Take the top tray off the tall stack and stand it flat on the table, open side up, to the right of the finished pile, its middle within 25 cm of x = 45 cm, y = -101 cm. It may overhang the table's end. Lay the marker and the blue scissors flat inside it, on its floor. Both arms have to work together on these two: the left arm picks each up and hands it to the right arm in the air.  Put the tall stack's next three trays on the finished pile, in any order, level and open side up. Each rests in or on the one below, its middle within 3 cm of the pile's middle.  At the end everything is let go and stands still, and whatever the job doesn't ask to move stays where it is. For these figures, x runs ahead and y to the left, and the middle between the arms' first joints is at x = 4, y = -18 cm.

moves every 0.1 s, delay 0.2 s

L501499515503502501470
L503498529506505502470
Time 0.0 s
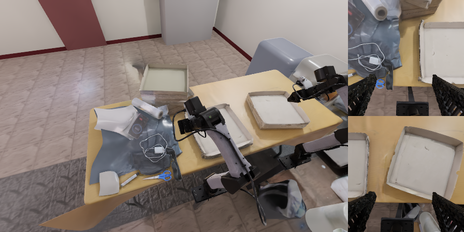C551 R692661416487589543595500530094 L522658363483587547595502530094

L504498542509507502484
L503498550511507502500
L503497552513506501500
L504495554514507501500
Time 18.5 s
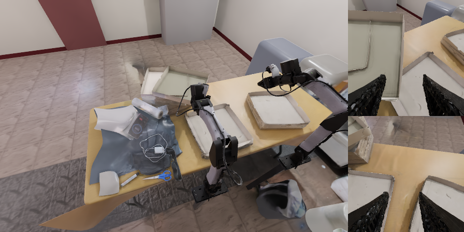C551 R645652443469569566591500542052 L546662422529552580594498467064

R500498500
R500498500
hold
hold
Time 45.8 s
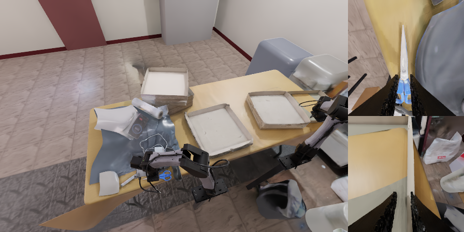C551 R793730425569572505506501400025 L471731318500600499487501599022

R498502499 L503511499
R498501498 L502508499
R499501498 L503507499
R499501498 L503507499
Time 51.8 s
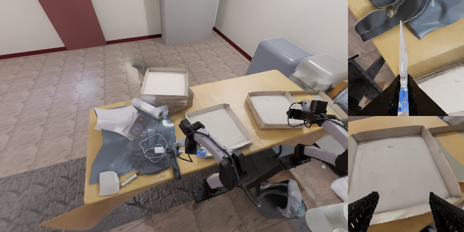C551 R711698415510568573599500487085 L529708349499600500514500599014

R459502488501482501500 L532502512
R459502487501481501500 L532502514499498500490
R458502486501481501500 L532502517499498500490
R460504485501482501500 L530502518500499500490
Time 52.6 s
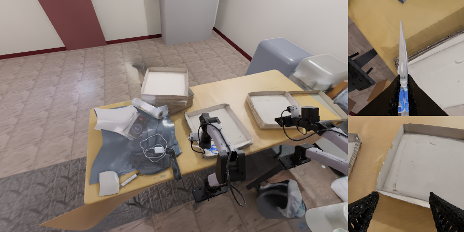C551 R685701405479567571596499529085 L550709357499600497520503598014

R464502486501486502500 L533500525502499500490
R465502487502487502500 L532500525503499500490
R464500488503487502500 L533500525503499500490
R463497489504488503500 L534500526503500500490
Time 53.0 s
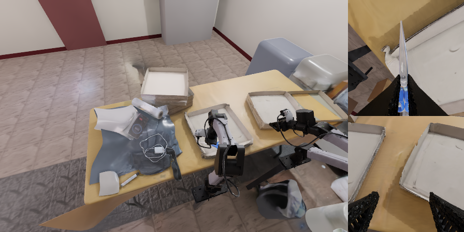C551 R672704398465568564588500548085 L560709363499600497524504597014

R463494492504488504500 L533500525
R461493493505488505500 L534500525503500500490
R458495493504488505500 L535501525502500500490
R458496493504488505500 L534501523
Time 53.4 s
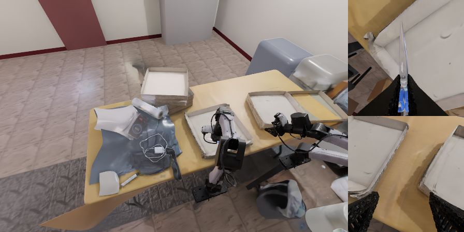C551 R662705392454568558578499563085 L569709369499600497527503596014

R457495492504487506500 L535501522502501500490
R455493493504487507500 L535501521
R456492492504487508500 L534501520501501500490
R453492491504485508500 L534502519500501500490
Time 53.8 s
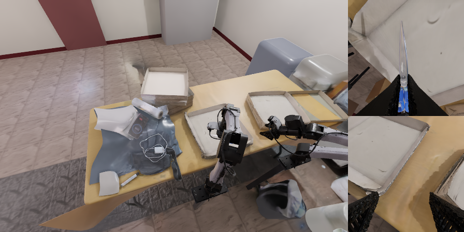C551 R651708387446568549566499575085 L580709377499600499530501595014

R450492489503483508500 L534503517499501500490
R451491489503483509500 L532502514498501501490
R449491491503483509500 L532503513498501501490
R449487494504484510500 L529503510498501501490
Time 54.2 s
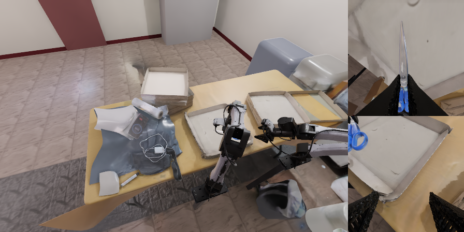C551 R640712383441570540554499584085 L590709384500600501533499594014

R450486496504485510500 L526503508
R453481498504486511500 L522504506497501501490
R459475500504489513500 L516504502497500502490
R463475502504492512500 L509504499497500502490
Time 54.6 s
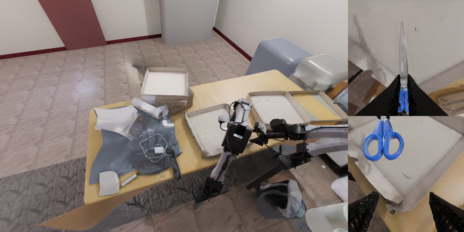C551 R632716381437571531544499590085 L598709389500600502535498594014

R466477503504494511500 L505504495497499502490
R467479504503495509500 L504503496
R469480504503495509500 L504503497
R470480504503496509500 L505503497
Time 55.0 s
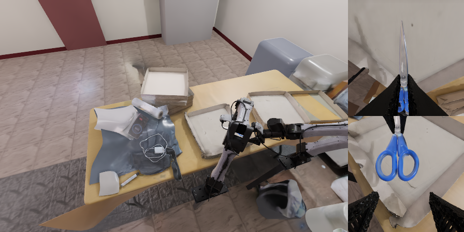C551 R627715381434569529540499592085 L600709389499600500535500594014

R471481504503496508500 L504504497
R472482503502496508500 L502503498
R474482503502496508500
R477482502502497508500
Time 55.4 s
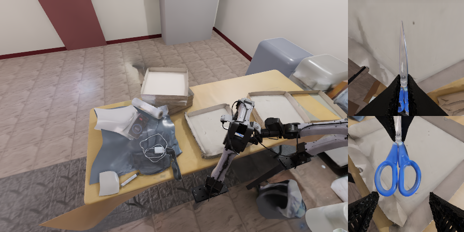C551 R624715382433569529539499592085 L601710389499600499535501594014

R479482501502497508500
R480482501503497508500
R480482501502497508500
R481482501502497507500
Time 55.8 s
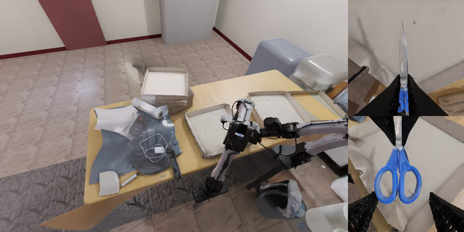C551 R623715382432568528538500592085 L601710389499600499535502594014

R484485501502498506500
R489489501502498505500
R495496500
hold
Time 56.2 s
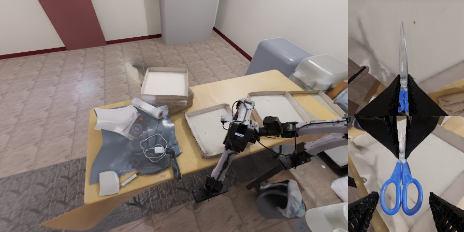C551 R618711383428563528536500593085 L601710389499600499535502594014

hold
R501502500
R502502500
R502502500
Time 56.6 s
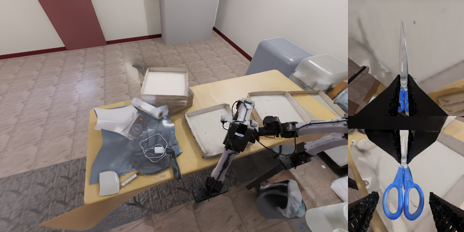C551 R617710383427562528536500593085 L601710389499600499535502594014

R502502500
R502502500
R502502500
R502502500
R502502500
R501502500
R501502500
R501502500
R501502500
R501502499
R501502499
R501502500
R502502500499501499460
R501502500499500499460
R501502500499500499460
R501502500499500499460
R501502499499500499460
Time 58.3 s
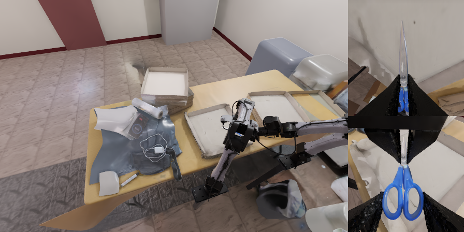C551 R617710383427562528536500593062 L601710389499600499535502594014

R501501499499500499460
R501501499
R501501499
R501501499
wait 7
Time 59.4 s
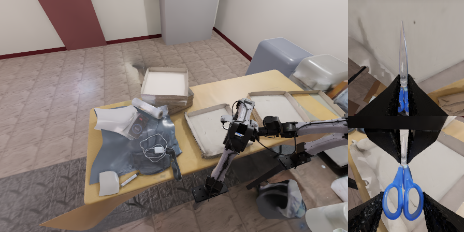C551 R617710383427562528536500593062 L601710389499600499535502594014

hold
hold
hold
hold
